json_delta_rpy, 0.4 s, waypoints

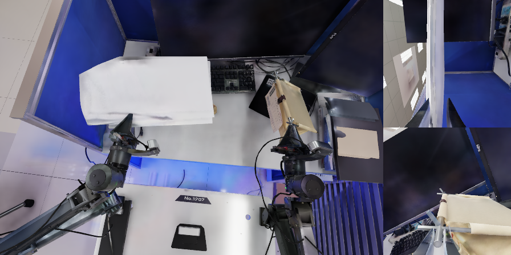R 283 -295 284, 100 0 3, 1 -89 -46, 8. L 259 200 337, 99 -10 -1, -1 2 -100, 19. Camera 71 13 906, 30 1 -96, 8 -100 1

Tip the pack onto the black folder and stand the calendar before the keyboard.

{"right": {"position": {"x": 0.7, "y": 84.5, "z": -26.3}, "rotation": {"roll": 21.2, "pitch": -2.9, "yaw": 30.9}, "grip": 0.00}, "left": {"position": {"x": -0.5, "y": -0.2, "z": -0.1}, "rotation": {"roll": 0.1, "pitch": -0.3, "yaw": -0.2}, "grip": 0.01}}
